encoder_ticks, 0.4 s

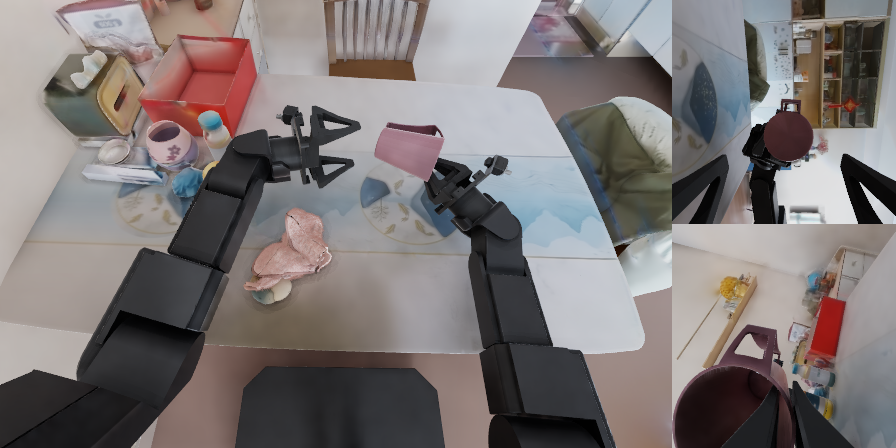R joints -6 4 -4 -80 -92 21 44, 588 -135 169, 74 65 20, 29 -4 -96, 10. L joints 23 -8 -17 78 100 7 -62, 595 0 193, 24 -97 -4, -3 -5 100, 88. Torso joints 53. Base. Camera 218 24 573, 50 0 -86, 1 -100 1
1981,2088,2006,1140,1000,2289,2548,10,2307,1961,1851,2935,3189,2128,1348,88,53,0,0,2048

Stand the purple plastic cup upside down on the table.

1981,2088,2006,1140,1000,2289,2548,0,2315,1979,1861,2915,3203,2138,1351,90,53,0,0,2048
